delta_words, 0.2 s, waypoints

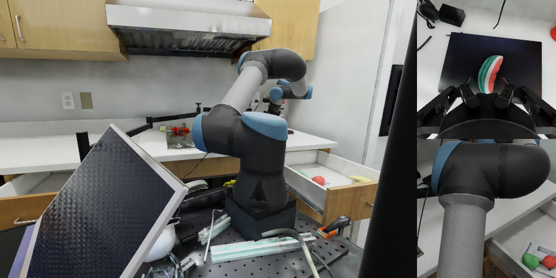R 413 224 1370, -18 93 32, 88 0 48, 70. Camera 503, 0 24 97, 100 0 0

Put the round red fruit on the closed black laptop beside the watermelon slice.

R right 44 up 39 near 69 tipaway 0 close 1
